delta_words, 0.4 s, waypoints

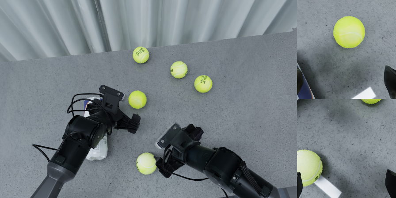R 61 625 140, -41 83 39, 68 -1 73, 99. L -86 620 246, 22 82 53, 92 0 -39, 99. Camera 737, 0 91 42, 100 0 0

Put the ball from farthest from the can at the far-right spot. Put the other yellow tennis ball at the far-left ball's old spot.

R left 43 down 15 near 59 ccw 12 open 1 L right 39 down 16 away 56 cw 1 open 1
